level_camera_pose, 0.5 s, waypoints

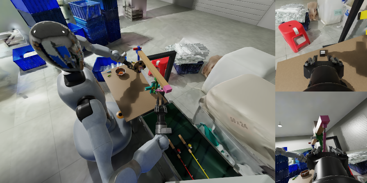R 163 636 481, 2 -37 93, 96 26 8, 28. L -40 853 1103, 69 72 9, 14 0 -99, 43. Camera 1304, 0 76 65, 100 0 0
R541659370502463593596526508028 L490713526569572509514500401043

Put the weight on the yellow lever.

L495723526569572509514500401044
